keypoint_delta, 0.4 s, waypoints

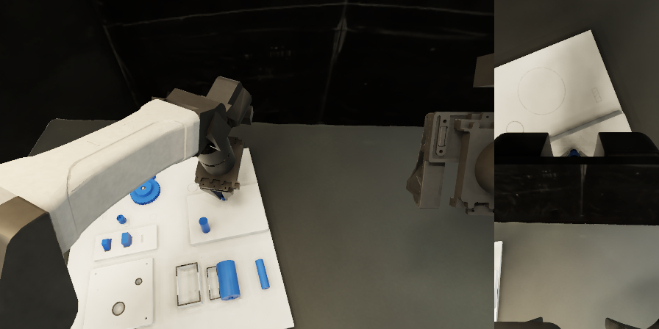R 238 322 196, 3 68 73, 100 0 -4, 73. L -66 503 296, 6 95 30, 98 0 -20, 10. Camera 539, -3 80 60, 100 3 0

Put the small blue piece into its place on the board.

R500500500500500500500500500 L480433478499496510518497506
